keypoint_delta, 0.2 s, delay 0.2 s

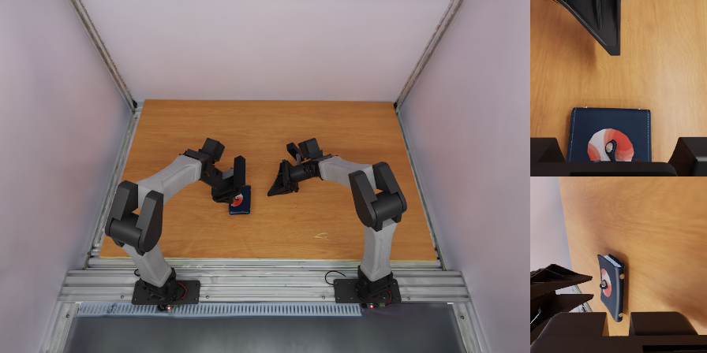R 26 885 446, -86 51 -5, 51 86 1, 0. L -114 897 439, 57 82 -1, 2 -3 -100, 37. Camera 947, 1 86 50, 100 -1 0

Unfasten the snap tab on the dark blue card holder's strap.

R500500500500500500500500500 L501491505500503513497501504
